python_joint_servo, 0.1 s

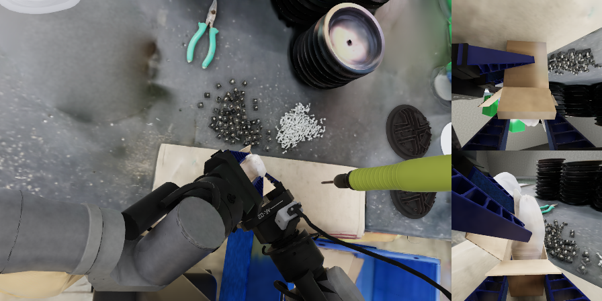R joints 6 -38 39 -139 19 27 -53, 350 -26 40, 81 57 -14, 58 -82 0, 42. L joints -101 70 -93 -142 -146 -40 9, 351 -24 95, 45 -59 -67, 76 64 -5, 44. Camera 268 233 698, 17 -31 -93, 7 -94 33
right.servo_j([0.097, -0.668, 0.681, -2.427, 0.325, 0.464, -0.929])
right.gripper.move(0.042)
left.servo_j([-1.766, 1.227, -1.628, -2.478, -2.549, -0.704, 0.163])
left.gripper.move(0.044)

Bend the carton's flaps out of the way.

right.gripper.move(0.037)
left.servo_j([-1.745, 1.220, -1.631, -2.476, -2.577, -0.709, 0.154])
left.gripper.move(0.000)
